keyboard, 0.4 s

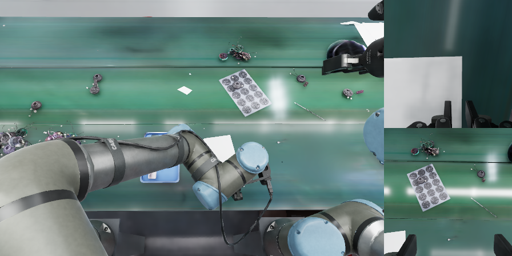R 371 439 380, -2 87 49, 100 0 3, 88. L 146 835 189, 0 100 -1, 16 -1 -99, 20. Camera 872, 1 89 45, 100 -1 0

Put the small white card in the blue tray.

L> a1 r8 w8
